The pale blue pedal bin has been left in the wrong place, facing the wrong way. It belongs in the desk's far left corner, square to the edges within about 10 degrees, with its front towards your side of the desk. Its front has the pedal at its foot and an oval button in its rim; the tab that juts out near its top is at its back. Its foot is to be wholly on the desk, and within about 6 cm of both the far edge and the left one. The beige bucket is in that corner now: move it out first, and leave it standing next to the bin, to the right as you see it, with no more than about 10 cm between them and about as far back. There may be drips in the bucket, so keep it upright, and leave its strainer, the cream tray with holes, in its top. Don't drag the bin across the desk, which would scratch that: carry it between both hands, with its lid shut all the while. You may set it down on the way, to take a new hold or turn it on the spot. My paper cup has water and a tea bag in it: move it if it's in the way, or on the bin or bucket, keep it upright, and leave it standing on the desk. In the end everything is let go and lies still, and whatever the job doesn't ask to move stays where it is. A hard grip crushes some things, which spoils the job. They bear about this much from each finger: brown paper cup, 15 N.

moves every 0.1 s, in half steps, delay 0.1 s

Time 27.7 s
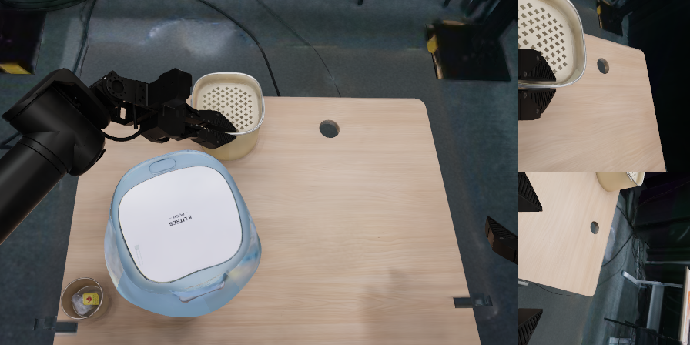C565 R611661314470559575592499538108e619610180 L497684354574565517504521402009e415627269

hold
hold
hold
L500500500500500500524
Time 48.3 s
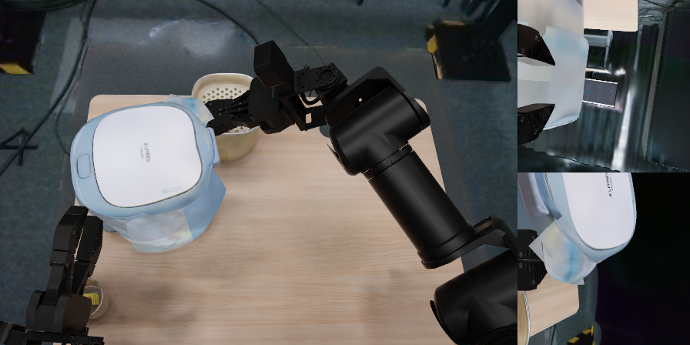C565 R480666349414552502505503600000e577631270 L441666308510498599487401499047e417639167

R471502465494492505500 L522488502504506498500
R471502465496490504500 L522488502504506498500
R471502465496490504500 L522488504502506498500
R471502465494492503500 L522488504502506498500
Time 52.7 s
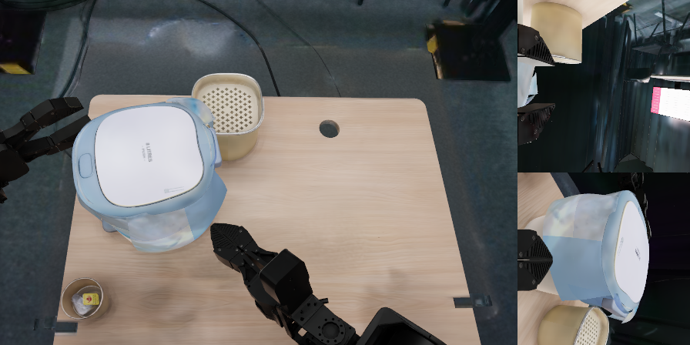C565 R492669301438545565573500569000e593646200 L433666354581498559493400506047e393629249

R498500496
hold
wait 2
R491500511 L517500486
R484498518 L530500477
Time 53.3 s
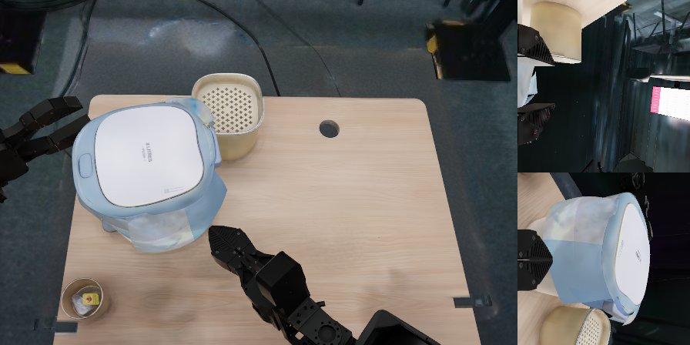C565 R491670301438545565573501569000e591647201 L434665354581498559494400506047e393630247

R480496522 L535506469
R486498517 L528504475
R489498513 L520502480
R491500511 L516502482
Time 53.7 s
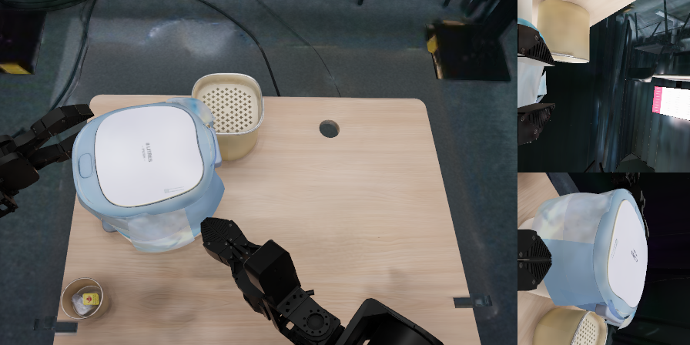C565 R488669304438545565573500569000e588649204 L439665349581498559493400506047e391633240

R493500509 L515502485
R495500509 L513502489
R495500507 L511502491
R495500507 L511502491
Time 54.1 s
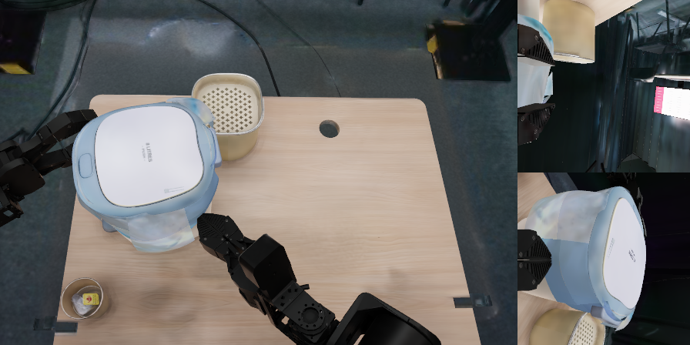C565 R486669306438545565573500569000e586650206 L442665347581498559493400506047e390634236

R496502504 L511502489
R497500506 L509502489
R498502504 L505502493
hold
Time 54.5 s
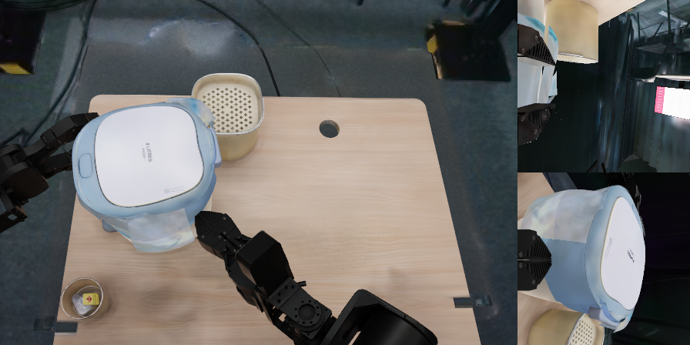C565 R486668307438545565573500569000e585651206 L443665346581498559494400506047e389634235

hold
hold
R491498507 L507504493
R479492516 L519504484
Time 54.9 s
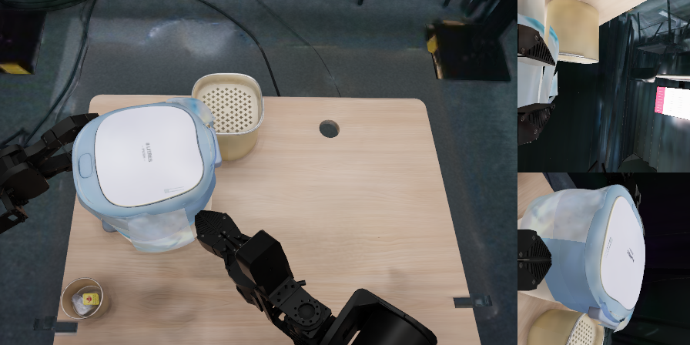C565 R486669307439545565573500569000e585651207 L443665346580498559494400506047e389634234

R474488519 L526504477
R472484519e471512529 L536504473
R469478517e473512529 L537502470498508498500
R471472515e476510526 L537502470498510498500
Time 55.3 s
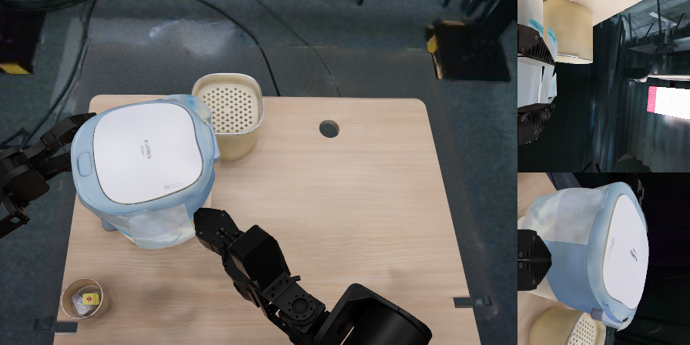C565 R486669308441547565574499568000e582652209 L443665346578499563495400505047e388635231

R467464515 L538492472500510496500
R448452525501498508500e453520551 L528492479498508498500
R460434518505498510500 L534472475498510496500
R483430508507498507500 L551464465499516494500
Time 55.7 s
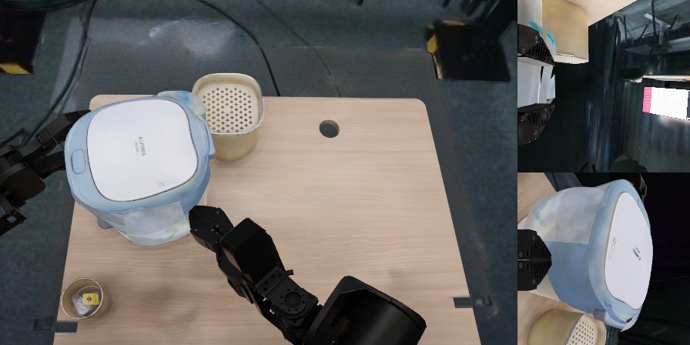C565 R483667309441549564573500568000e580653212 L440663347576500565496400505047e387634229

R488426505507498507500 L551458465499516494500
R491426509507500507500 L549458467499516494500
R493444511505502508500 L547474467500516496500
R491460509505500508500 L545490468500514496500
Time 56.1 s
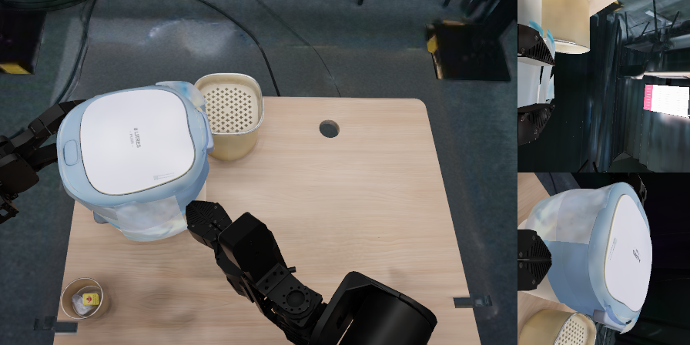C565 R483660308441549564573500568000e577654215 L441656347577499564495400505047e385632228

R493470507505500506500e499500512 L545498468498514496500
R493470507505500506500 L543500470498514496500
R495472509507500505500 L543500470500514496500
R495474509507500505500 L543502470500514496500
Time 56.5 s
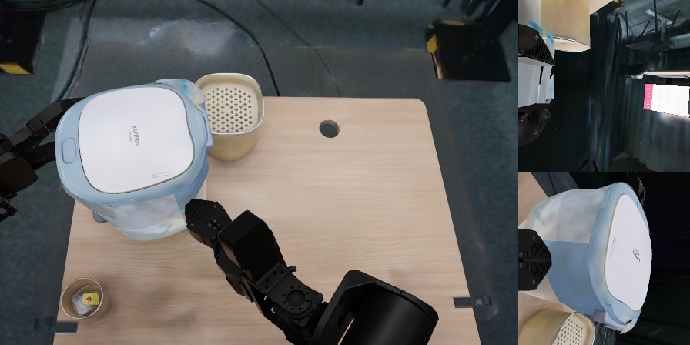C565 R483659308441549564573500568000e577654215 L441655347577499564495400504047e385632228

R495474509505500506500 L543504470498514496500
R493476507505500506500 L543504470498514498500
R493476507505500506500 L541504470498514496500
R491474507505500506500 L541502470498514496500
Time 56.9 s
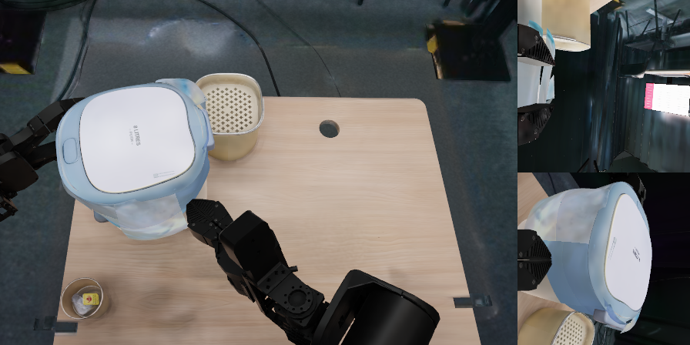C565 R483659308441549564573500568000e577654216 L441655347577499564495400504047e385632228

R491474507505500506500 L541502470498514496500
R491474507505500506500 L541502470498512496500
R491474507505498508500 L541502470498512496500
R491474507505498508500 L541502470500512496500
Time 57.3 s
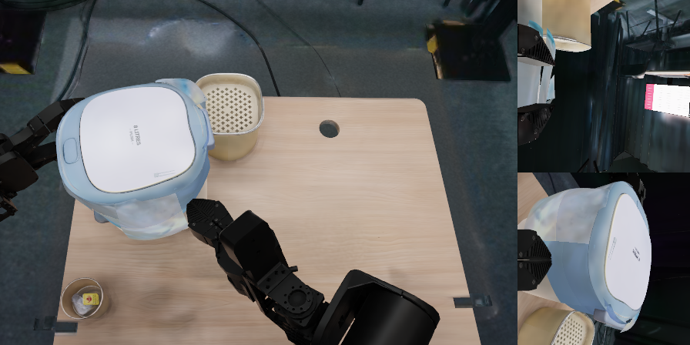C565 R483659308441549564573500568000e577654216 L441656347577499564495400505047e385632228

R493474507505500506500 L541500470500514498500
R493476507505500506500 L543502470498514498500
R491476507505500506500 L543502470498514498500
R491474507505500506500 L541500470500514496500
